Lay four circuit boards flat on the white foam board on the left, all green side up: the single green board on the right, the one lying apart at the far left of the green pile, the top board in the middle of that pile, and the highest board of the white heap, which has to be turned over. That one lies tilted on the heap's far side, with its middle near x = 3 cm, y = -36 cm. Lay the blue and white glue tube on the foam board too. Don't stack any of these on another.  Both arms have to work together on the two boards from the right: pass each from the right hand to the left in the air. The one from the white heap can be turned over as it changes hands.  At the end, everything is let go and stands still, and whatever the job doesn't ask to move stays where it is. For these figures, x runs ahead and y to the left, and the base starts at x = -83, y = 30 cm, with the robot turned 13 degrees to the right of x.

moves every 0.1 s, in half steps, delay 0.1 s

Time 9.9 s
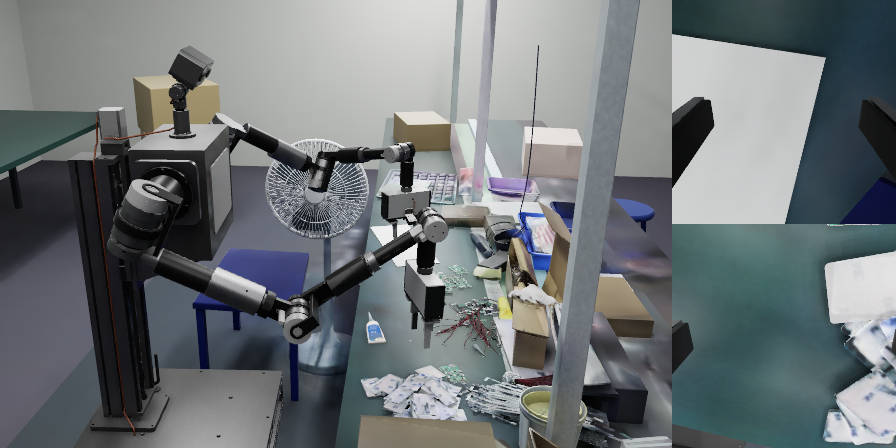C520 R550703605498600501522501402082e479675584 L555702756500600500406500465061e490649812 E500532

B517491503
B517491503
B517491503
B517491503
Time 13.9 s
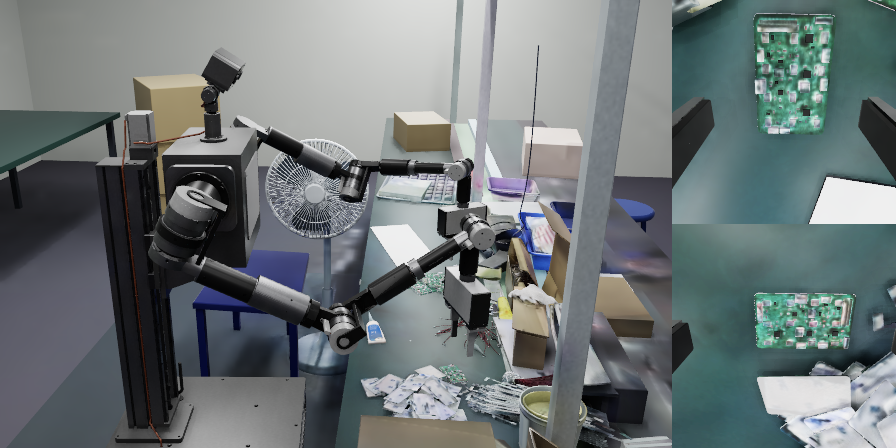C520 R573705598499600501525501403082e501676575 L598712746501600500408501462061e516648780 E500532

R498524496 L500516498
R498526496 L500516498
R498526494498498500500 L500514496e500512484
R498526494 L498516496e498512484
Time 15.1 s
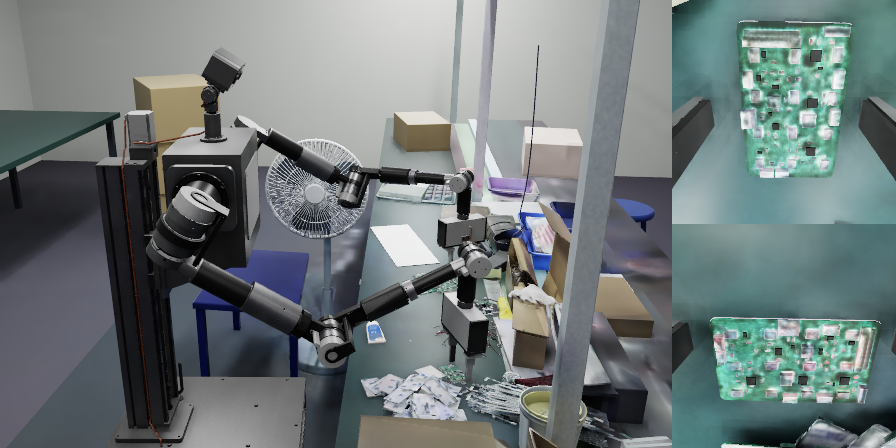C520 R573721596499600500526501403082e496683575 L598721745500600500408500462061e515652777 E500532

R498508500500500500477 L498504500500500500472
R500502500500500500477 L500502500500500500472e498506492
R500500500500500500488 L500500500502500500490e500504492
R498500500500500500488 L500500496500500500490
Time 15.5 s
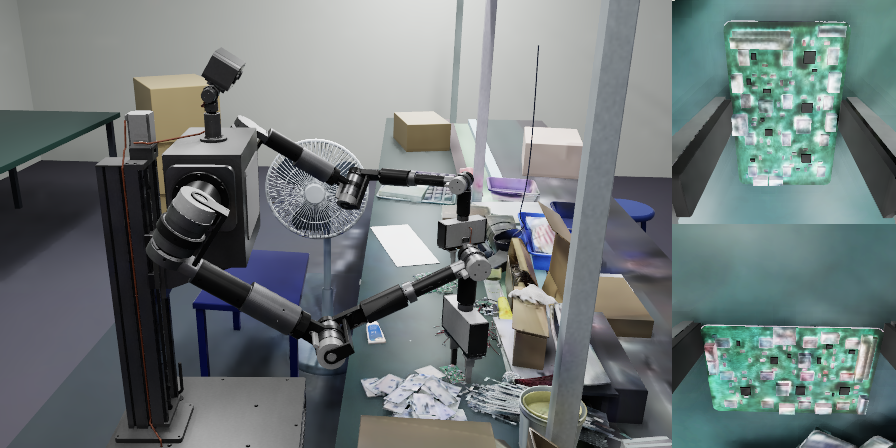C520 R573722595499600500525500403071e495683575 L599722745500600500408501462044e515653776 E500532

R498502500500500500488 L500500500500500500490
R500476502500502502490 L496468506500504500490
R500448506500504502490 L494436508500506500490
R502432522502514502490 L486418524500516500490
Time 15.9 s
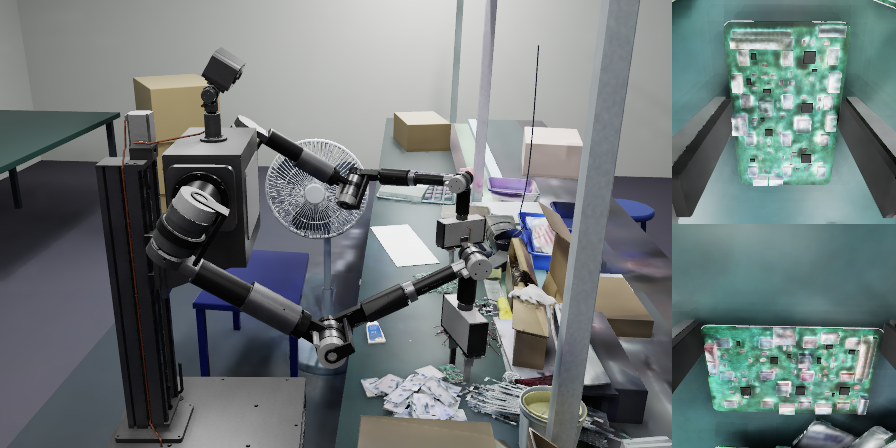C520 R573720595498600500525500403071e496682576 L597719745499600500407499464044e515653777 E500532

R502424536504524504490 L478408538500528500490
R504436534504520504490 L482426536500522498490
R504454526502514502490 L486446526500514498490
R502478514500506502490 L492474512500508500490
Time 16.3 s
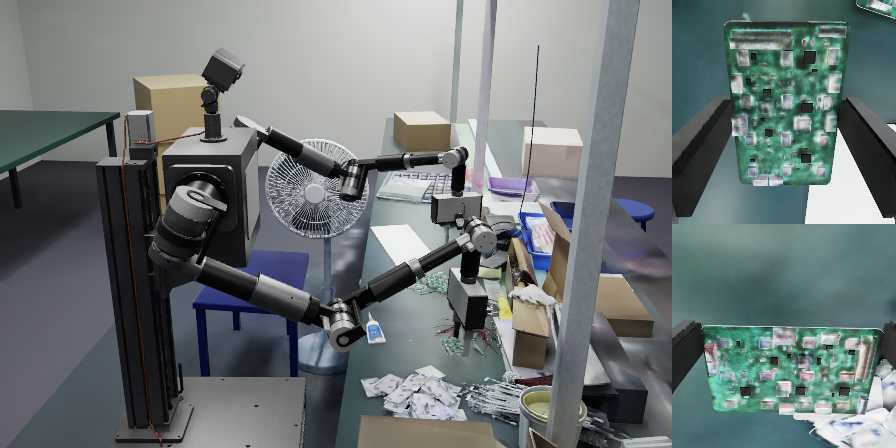C520 R573707601496600502512503401071e501675580 L594703751500600500403500478044e515649784 E500532

R500494504 L500492504e500504496
Le500508492
hold
hold
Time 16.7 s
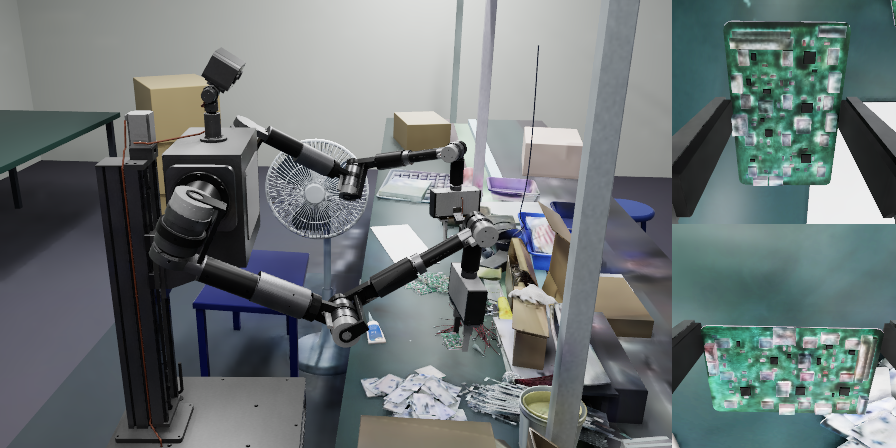C520 R573705603495600502509503400071e502673581 L593699753500600501402500480044e514648786 E500532

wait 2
L492508510e492514506
L470526538498504500490e472550524
L443544576496504502490e444586544
L421552615e423604557
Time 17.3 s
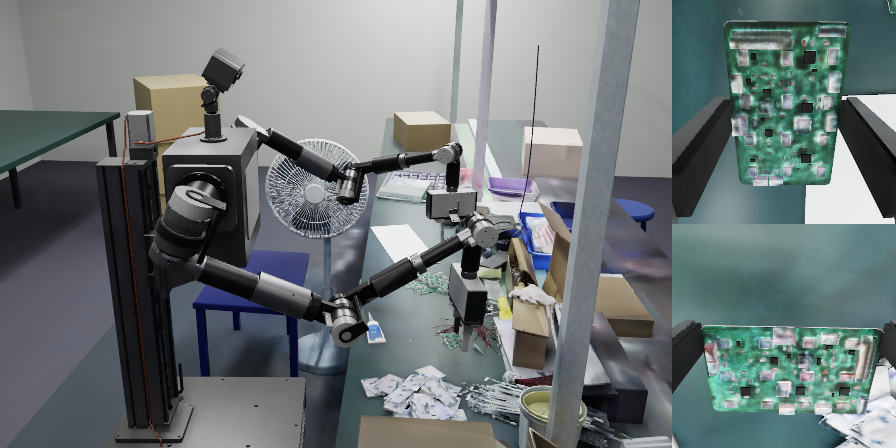C520 R573705602495600502509503400071e502673581 L589703757500600499401500483044e510656789 E500532

L411546631500498500490e409602559
L415536623502494498490e415582551
L443522585502494498490e440552533
L476508534e476520512
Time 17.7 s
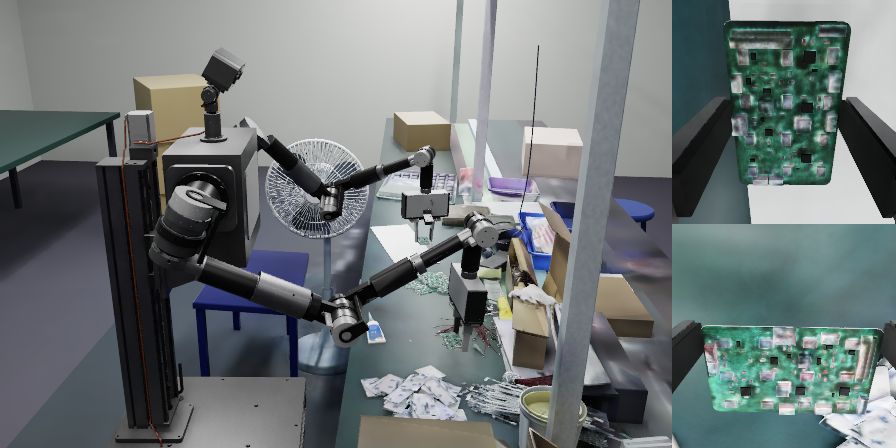C520 R573705603495600502509503400071e502673581 L572711783500600500402500481043e495673799 E500532

L494500506
hold
hold
hold
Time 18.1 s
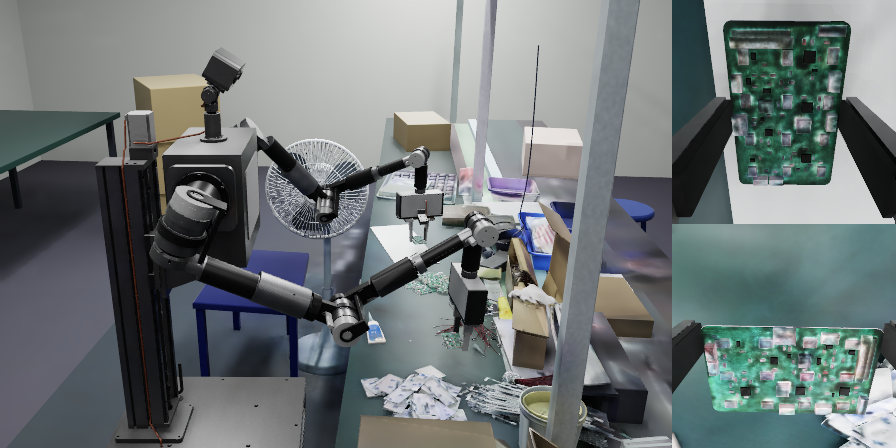C520 R574705603495600502510503401071e502673582 L569712786500600501402500480043e491676801 E500532

L500512500
L502524500
L502526500
L500528500
L498524500
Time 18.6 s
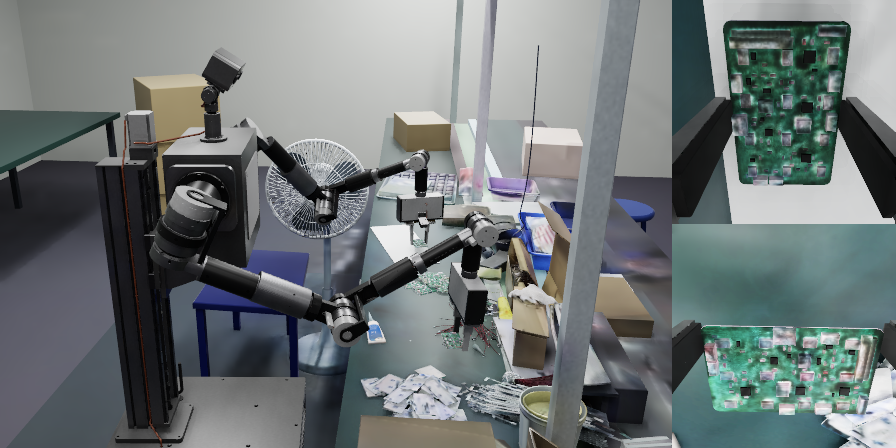C520 R574705603495600502510503401071e502673582 L570716786501600500402501480043e490677801 E500532

L498520500
L500510500500500500514
L500502500500500500514
L500498500500500500505
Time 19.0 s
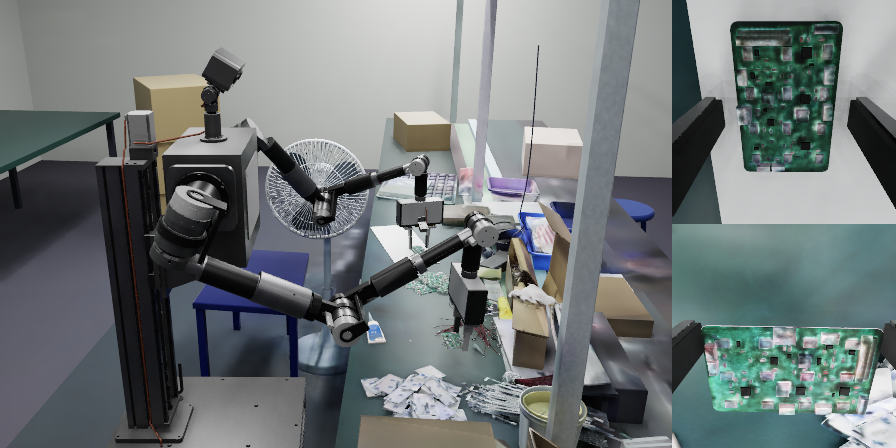C520 R574705603495600502510503401071e502673582 L570719786501600500402501480052e489678801 E500532

hold
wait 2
L500478496
L500456494
L502444476490500498518
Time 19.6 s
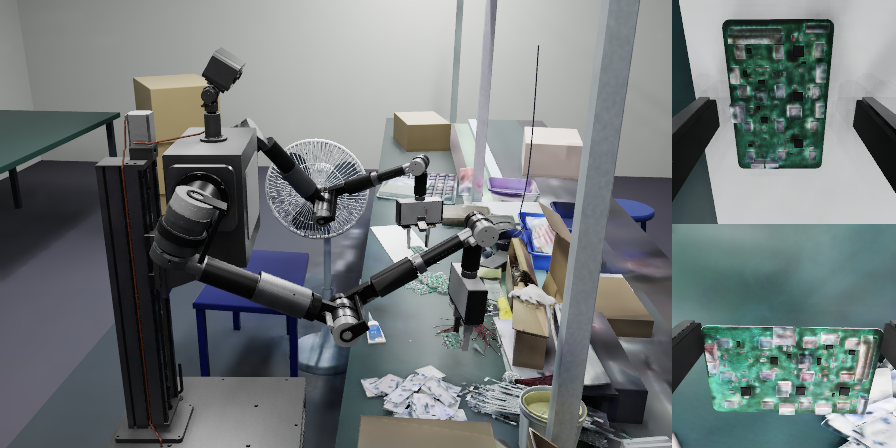C520 R574705603495600502510503401071e502673582 L569717786500600500402500480056e490678800 E500532

L504440458482498496518
L504452462484498494512
L502466472488498496508
L500484486
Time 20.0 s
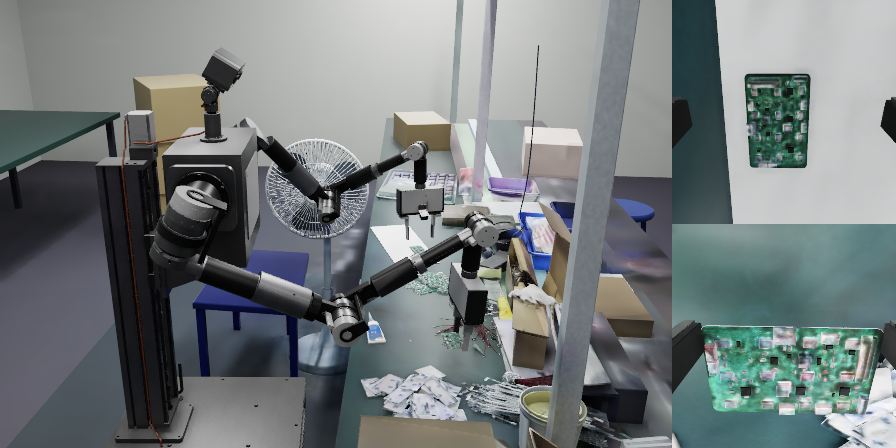C520 R574705603495600502510503401071e502673581 L570707779502600491402500479080e492676799 E500532

L502496496
hold
hold
R500498502500504500490e498500502
R502494506502512500490e500498506
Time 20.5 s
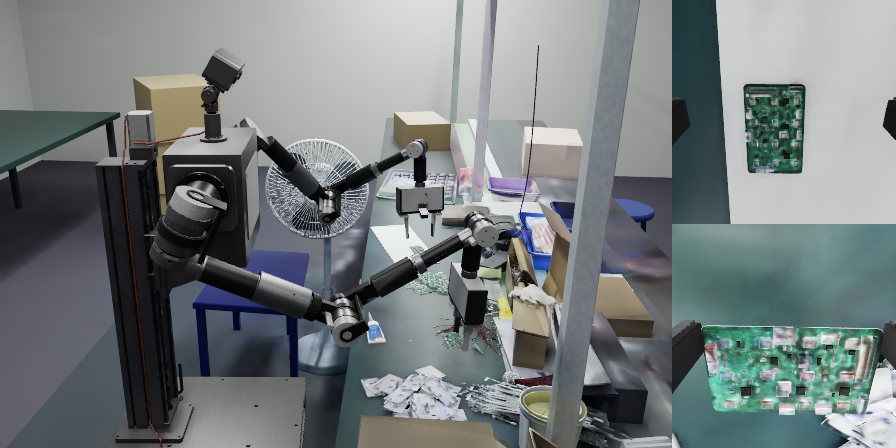C520 R574705603495600502510503401071e502673581 L570706778503599489402500479082e493676798 E500532

R504492512506520500490e500496510
R506488518508530500490e500492516
R506484520508538502490e500488522
R504484526510544504490e500486526
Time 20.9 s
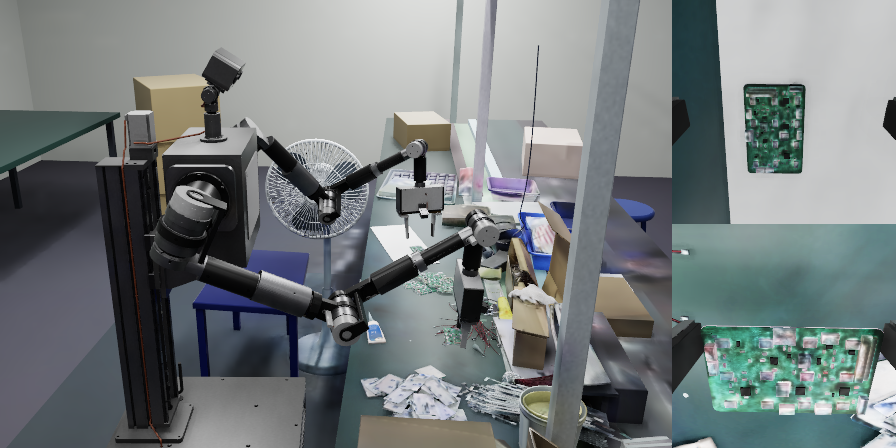C520 R574703605495600507491506401072e502671584 L570706778503599489402500479082e493676798 E500532

R504482530510550506490e500484528
R504482532512554508490e500482530
R504482534512556510490e498482532
R502484534512556512490e498482532
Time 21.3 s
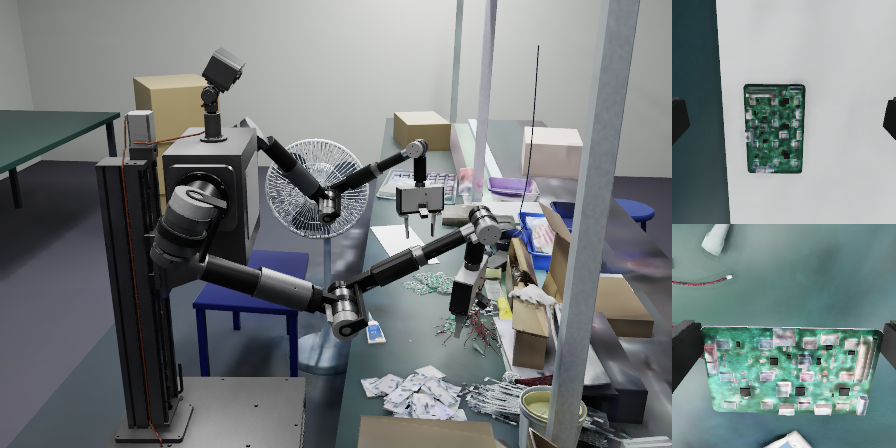C520 R575699611495599516453512413072e502668590 L570706778503599489402500479082e493676798 E500532

R500486536512554514490e496482532
R498488536512554516490e496482530
R498490534510552516490e496482528
R496492532508548516490e496484526
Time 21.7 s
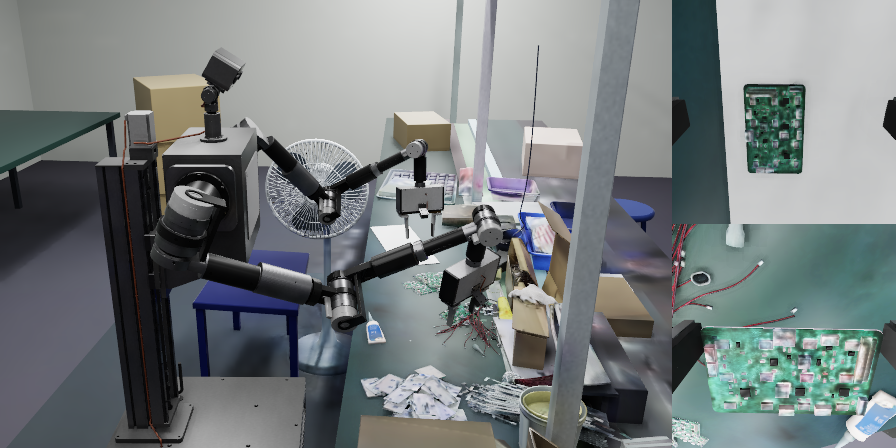C520 R576697618493596526420510441071e502665596 L570706778503599489402500479082e493676798 E500532

R494492532508542516490e496484524
R496494528508536516490e498484520
R496496522506528514490e498486516
R496496516504520510490e498490512
